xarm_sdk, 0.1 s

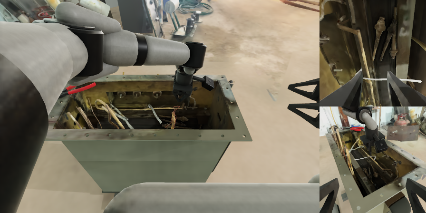R 376 -296 801, 49 86 -17, 87 -49 -1, 89. L 539 -19 652, 12 5 -99, -99 13 -11, 33. Base. Camera 63 59 1086, 70 0 -72, 1 -100 0
right.set_servo_cartesian([376.5, -295.8, 800.7, -177.4, -80.3, 57.9])
right.set_gripper_position(838)
left.set_servo_cartesian([538.9, -18.9, 652.5, -173.7, 4.0, -96.9])
left.set_gripper_position(308)
base.move(0.0, 0.0, 0.0)

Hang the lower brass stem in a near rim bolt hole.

right.set_servo_cartesian([376.6, -296.7, 801.7, -176.6, -80.7, 57.0])
left.set_servo_cartesian([546.0, -25.8, 637.4, -175.6, 6.1, -100.7])
left.set_gripper_position(306)
base.move(0.0, 0.2, 0.0)
